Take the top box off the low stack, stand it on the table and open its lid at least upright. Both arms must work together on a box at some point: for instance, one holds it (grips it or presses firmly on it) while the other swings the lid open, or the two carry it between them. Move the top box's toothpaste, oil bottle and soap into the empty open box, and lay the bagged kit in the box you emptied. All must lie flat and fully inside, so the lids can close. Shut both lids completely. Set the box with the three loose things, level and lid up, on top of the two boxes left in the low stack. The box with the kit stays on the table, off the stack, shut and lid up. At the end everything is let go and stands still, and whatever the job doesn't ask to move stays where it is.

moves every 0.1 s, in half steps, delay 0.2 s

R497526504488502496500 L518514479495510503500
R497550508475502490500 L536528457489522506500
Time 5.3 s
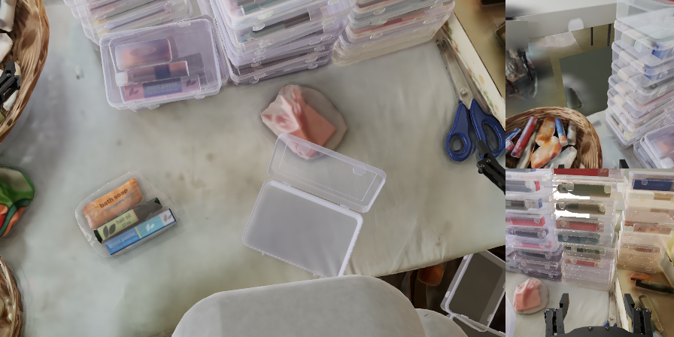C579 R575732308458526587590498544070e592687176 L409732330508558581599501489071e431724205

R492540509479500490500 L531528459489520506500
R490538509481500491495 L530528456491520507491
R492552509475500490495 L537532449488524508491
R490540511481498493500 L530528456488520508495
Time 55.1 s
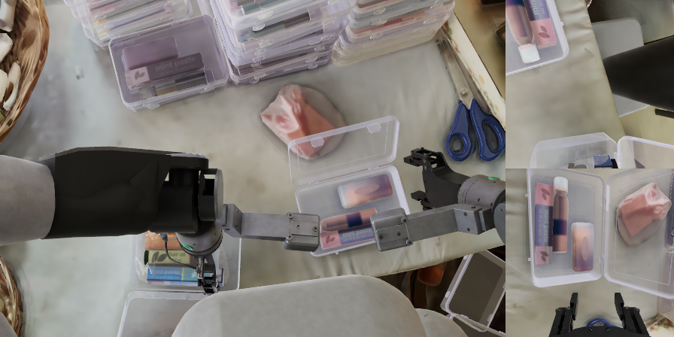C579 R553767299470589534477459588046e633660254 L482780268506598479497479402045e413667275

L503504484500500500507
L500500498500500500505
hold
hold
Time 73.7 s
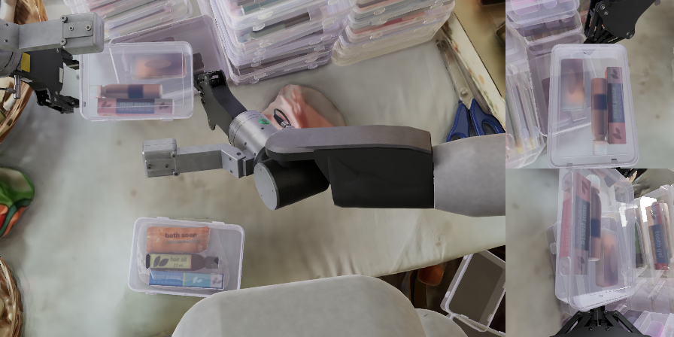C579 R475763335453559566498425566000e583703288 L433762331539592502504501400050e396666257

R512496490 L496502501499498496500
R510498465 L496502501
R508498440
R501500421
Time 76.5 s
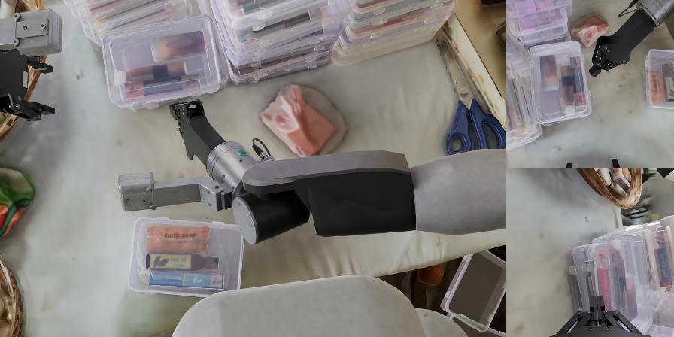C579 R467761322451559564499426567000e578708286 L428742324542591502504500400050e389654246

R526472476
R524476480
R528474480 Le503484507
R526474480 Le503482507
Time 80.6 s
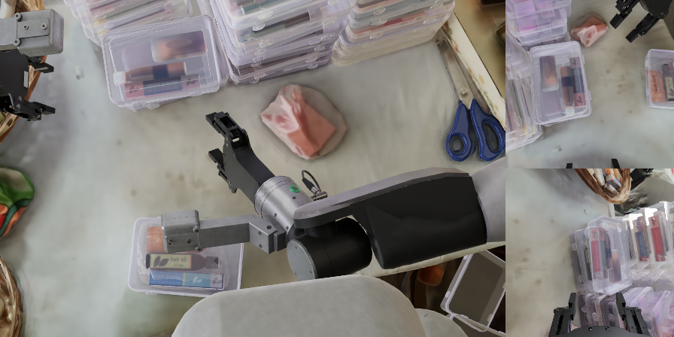C579 R482745309451559564498426567050e591699289 L428742324542591502504500400050e390650248

done
